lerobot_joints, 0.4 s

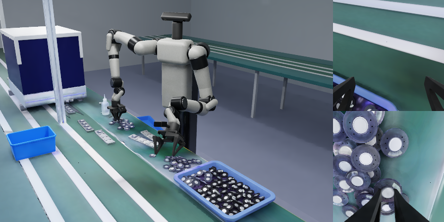R joints -3 107 -66 -125 9 18 -7, 140 -385 44, 1 1 -100, 92 -39 0, 16. L joints 3 17 3 -120 3 66 -3, 590 282 185, 73 13 -67, -2 -98 -20, 89. Torso joints 680. Base. Camera 1628 961 825, -79 -51 -34, -54 84 0
{"right_j1.pos": -3.0, "right_j2.pos": 106.5, "right_j3.pos": -65.9, "right_j4.pos": -124.8, "right_j5.pos": 9.0, "right_j6.pos": 18.4, "right_j7.pos": -6.9, "right_grip.pos": 18, "left_j1.pos": 3.1, "left_j2.pos": 17.3, "left_j3.pos": 3.2, "left_j4.pos": -120.4, "left_j5.pos": 2.6, "left_j6.pos": 65.9, "left_j7.pos": -2.6, "left_grip.pos": 99, "t1.pos": 680.0, "forward.pos": 0.0, "left.pos": 0.0, "turn_left.pos": 0.0}

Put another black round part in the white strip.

{"right_j1.pos": -6.4, "right_j2.pos": 104.7, "right_j3.pos": -62.5, "right_j4.pos": -127.4, "right_j5.pos": 10.7, "right_j6.pos": 25.7, "right_j7.pos": -9.4, "right_grip.pos": 1, "left_j1.pos": 3.1, "left_j2.pos": 17.3, "left_j3.pos": 3.2, "left_j4.pos": -120.4, "left_j5.pos": 2.6, "left_j6.pos": 65.9, "left_j7.pos": -2.6, "left_grip.pos": 99, "t1.pos": 680.0, "forward.pos": 0.0, "left.pos": 0.0, "turn_left.pos": 0.0}
